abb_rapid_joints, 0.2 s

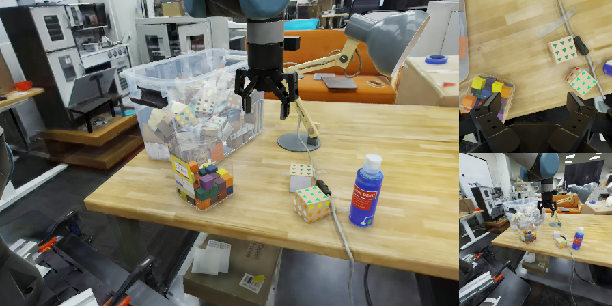R joints -211 -75 101 -116 -90 -32, 552 -173 219, 0 0 -100, 2 -100 0, 85. Camera 4 -464 458, 71 52 -48, 56 -82 -6
MoveAbsJ [-210.8,-74.6,101.1,-116.4,-90.1,-31.9], vmax, fine, tool0;
g_MoveTo 84.9;

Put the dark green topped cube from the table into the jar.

MoveAbsJ [-212.5,-62.9,96.9,-123.9,-90.2,-46.1], vmax, fine, tool0;
